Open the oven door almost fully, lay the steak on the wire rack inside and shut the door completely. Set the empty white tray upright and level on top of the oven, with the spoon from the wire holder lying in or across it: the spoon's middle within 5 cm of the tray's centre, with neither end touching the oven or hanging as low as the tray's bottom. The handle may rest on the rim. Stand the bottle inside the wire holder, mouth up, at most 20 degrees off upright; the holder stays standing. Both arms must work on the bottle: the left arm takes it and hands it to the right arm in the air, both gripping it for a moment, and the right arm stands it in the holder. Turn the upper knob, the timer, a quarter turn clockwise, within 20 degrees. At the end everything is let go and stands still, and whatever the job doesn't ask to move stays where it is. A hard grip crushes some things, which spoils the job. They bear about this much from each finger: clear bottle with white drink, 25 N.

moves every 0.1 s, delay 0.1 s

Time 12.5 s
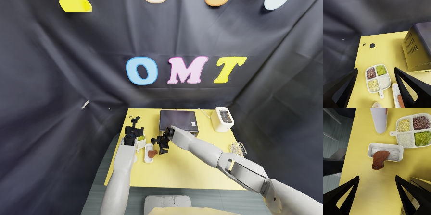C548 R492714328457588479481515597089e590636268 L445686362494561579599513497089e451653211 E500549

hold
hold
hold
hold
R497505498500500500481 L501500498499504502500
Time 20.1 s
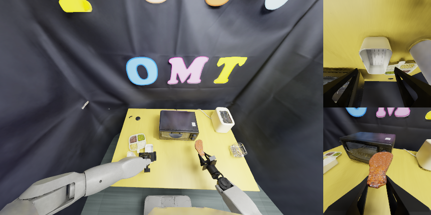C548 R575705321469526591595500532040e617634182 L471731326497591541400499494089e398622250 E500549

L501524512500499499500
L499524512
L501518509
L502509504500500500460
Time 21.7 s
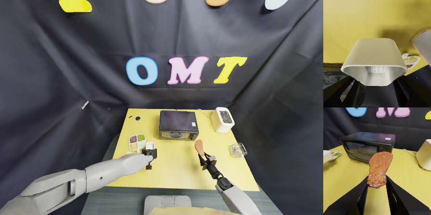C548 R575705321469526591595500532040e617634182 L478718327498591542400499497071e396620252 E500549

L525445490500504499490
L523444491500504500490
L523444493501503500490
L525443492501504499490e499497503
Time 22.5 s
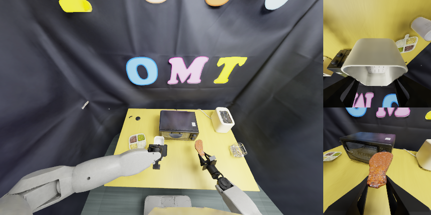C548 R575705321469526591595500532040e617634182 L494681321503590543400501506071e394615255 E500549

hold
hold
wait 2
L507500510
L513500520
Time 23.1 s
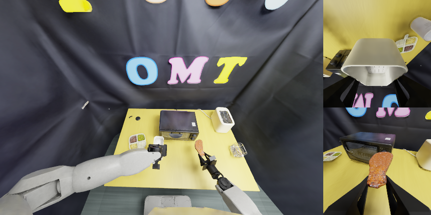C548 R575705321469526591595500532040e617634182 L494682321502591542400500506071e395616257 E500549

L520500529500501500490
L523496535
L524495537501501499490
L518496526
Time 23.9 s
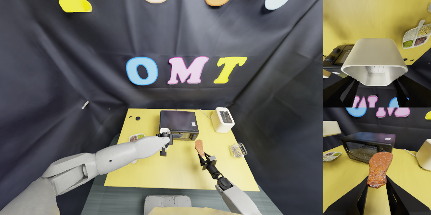C548 R575705321469526591595500532040e617634182 L507684343502591541400499507071e410619269 E500549

L519495526501501499490
L520499528
L521499534500501499490
L519495526
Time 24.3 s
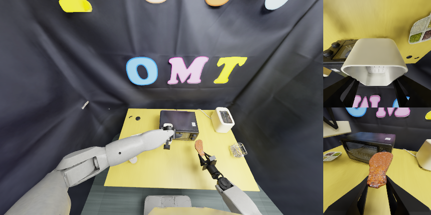C548 R575705321469526591595500532040e617634182 L512684352503591542400499509071e417620275 E500549

L519495526501501499490
L520498529
L522499534500501500490
L519496525
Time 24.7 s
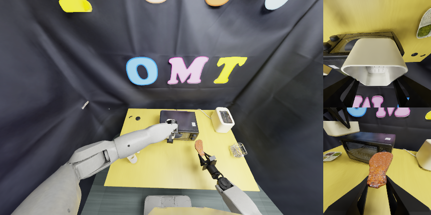C548 R575705321469526591595500532040e617634182 L519685364504591541400500510071e426619282 E500549

L520495525
L521497528500502499490
L522498534
L518494526
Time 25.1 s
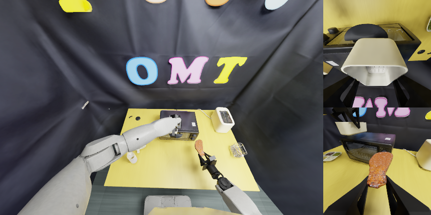C548 R575705321469526591595500532040e617634182 L525685373505591540401501511071e435618287 E500549

L519496525
L521500528501501499490
L520501531
L517506522
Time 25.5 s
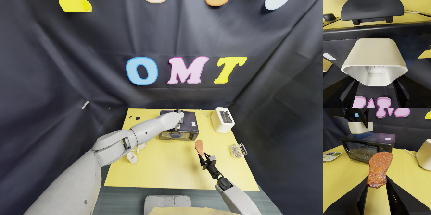C548 R575705321469526591595500532040e617634182 L531685384506591541401501512071e445616292 E500549

L512515513501501500490
L505518505
L500517500
L501507500500500500519
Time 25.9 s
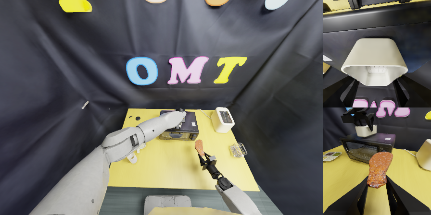C548 R575705321469526591595500532040e617634182 L535690388506591541401501514071e453615295 E500549

L502502501500500499519
L502500501500500499518
hold
hold
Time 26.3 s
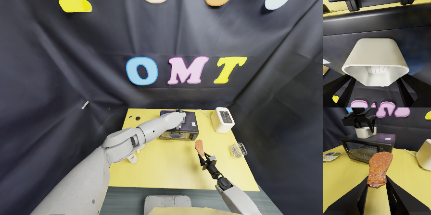C548 R575705321469526591595500532040e617634182 L535692388507591541401501514089e453615294 E500549

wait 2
L501487499
L500475497
L500457496
L495448497
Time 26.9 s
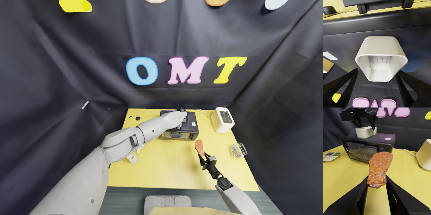C548 R575705321469526591595500532040e617634182 L537686386507591541401502514089e452614294 E500549

L494466500
L495488501
L495502499
L496505497
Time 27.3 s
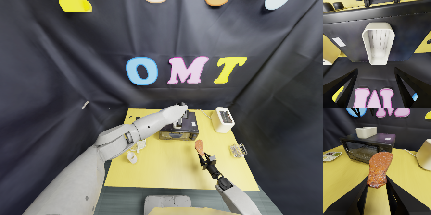C548 R575705321469526591595500532040e617634182 L536673387508590542401502513089e447612296 E500549

L496504498
L496503499
L497502499
L499502499
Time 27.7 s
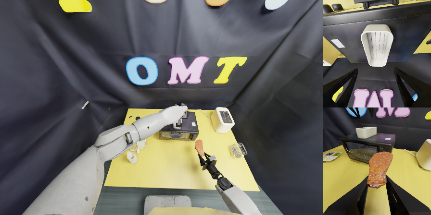C548 R575705321469526591595500532040e617634182 L535674387507590542401502513089e447612296 E500549

hold
hold
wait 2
L499500493501497497477
L497501486501495494477
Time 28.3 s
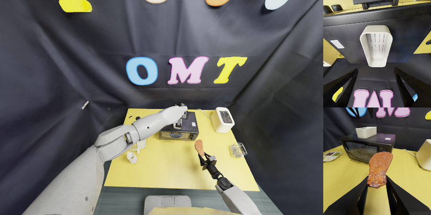C548 R575705321469526591595500532040e617634182 L535674386508590542401503513078e445614294 E500549

L493505475501491489488
L488507468502488485500
L486509464502486484500
L487511462501487485500
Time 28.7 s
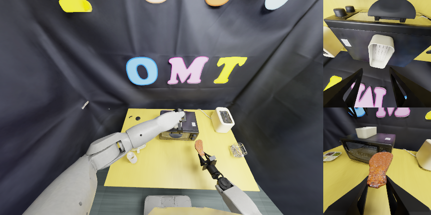C548 R575705321469526591595500532040e617634182 L533674375518586548402521498065e436620285 E500549

L490509462501488484500
L491506463502488484500
L488506464502487484500
L488507464502487485500
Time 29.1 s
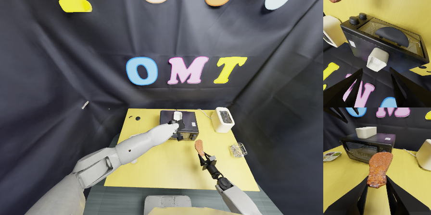C548 R575705321469526591595500532040e617634182 L531676361528579554411543483065e426628270 E500549

L489507463502487485500
L490507463502487484500
L490508465502487484500
L490511467502487485500
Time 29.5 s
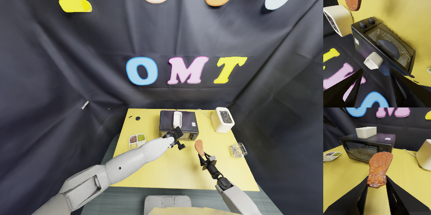C548 R575705321469526591595500532040e617634182 L528677347534570563428563470065e419634253 E500549

L491515475502487485500
L493518481502487484500
L495524490501487484500
L496529496501487485500
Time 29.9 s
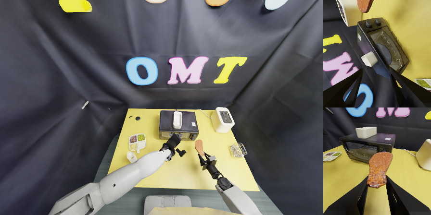C548 R575705321469526591595500532040e617634182 L525682341537559571447577463065e418638239 E500549

L499529502500488487500
L502524504500491489500
L503519506501493491500
L501512507501494493500
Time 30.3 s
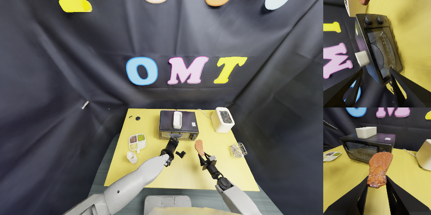C548 R575705321469526591595500532040e617634182 L525693342536551578469585459065e424643230 E500549

L501510505500494495500
L501508505501495495500
L502508504501496496500
L500508503500497496500
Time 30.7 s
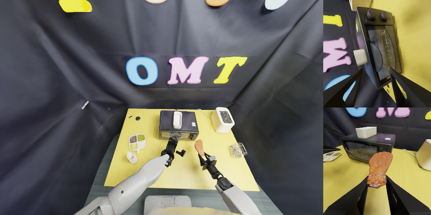C548 R575705321469526591595500532040e617634182 L525696344535548581477588458065e429645227 E500549

L500506504500497496500
L500506504500497496500
L501506503500497497500
L502503501
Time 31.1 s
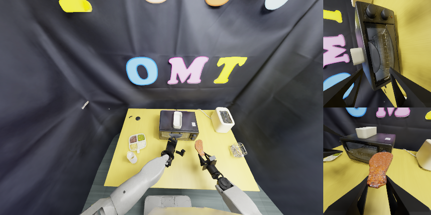C548 R575705321469526591595500532040e617634182 L524699345534546582482589457065e431646226 E500549

hold
L500498502
L499498503
L500498502
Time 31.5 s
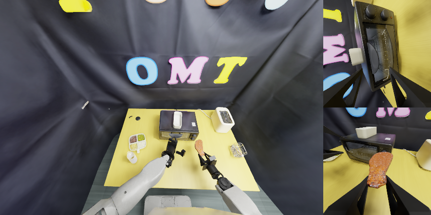C548 R575705321469526591595500532040e617634182 L525699345534546582483589457065e432647226 E500549

hold
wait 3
L501502505
L502504509
L504507517
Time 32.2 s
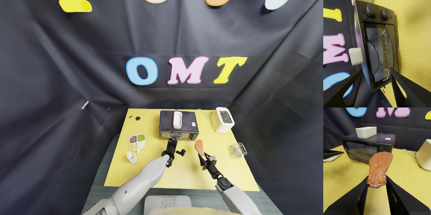C548 R575705321469526591595500532040e617634182 L525700346533546582483589457065e433647226 E500549

L507507524501501500500
L508507525
L509506522
L508506516
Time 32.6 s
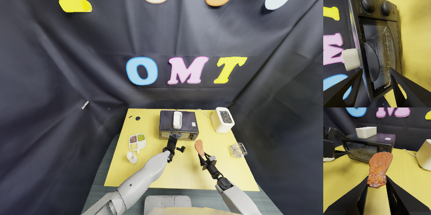C548 R575705321469526591595500532040e617634182 L526704354533546582483589457065e438647232 E500549

L507506512
L505503508500501500492
L503502506500501500492
L502501504500501500485
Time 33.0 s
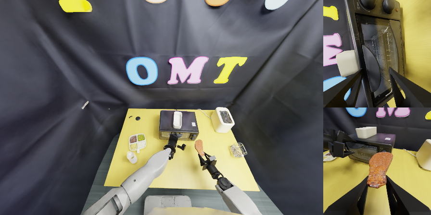C548 R575705321469526591595500532040e617634182 L528706358533546582483589457060e442647235 E500549

L502501503500501500485
L502500502500500500485
L501500501500500500485
L501501500500501500485
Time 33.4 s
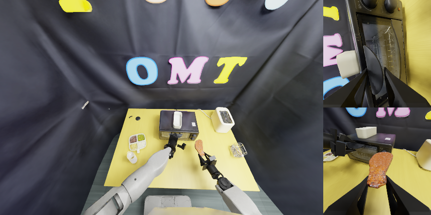C548 R575705321469526591595500532040e617634182 L529705360534545583483590459034e443647236 E500549

L500503498499501500485
L499503499499500500492
L500502499499500500492
L500503496502501500492
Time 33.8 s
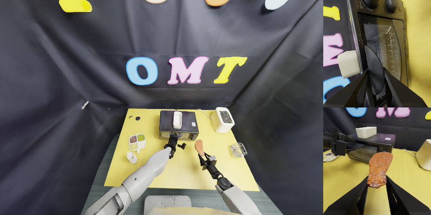C548 R575705321469526591595500532040e617634182 L529705360534545583483590459034e443647236 E500549

L500503492505501500490
L498506486511500500490
L499508480515500500490
L499513474518500500490
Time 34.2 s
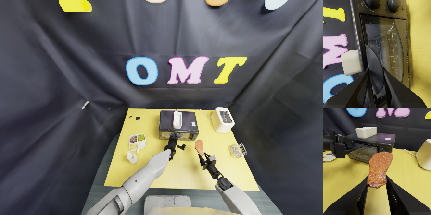C548 R575705321469526591595500532040e617634182 L529705358534531589485595472032e445648233 E500549

L499517471518500501490
L499520470519500501490
L500523470518500501485
L500528470517500501485
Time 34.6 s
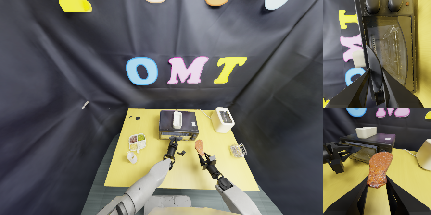C548 R575705321469526591595500532040e617634182 L528707351534505594486599499028e449650228 E500549

L500530472516500500485
L499521482500500501540
L497511494485500503540
L498501502479501503540
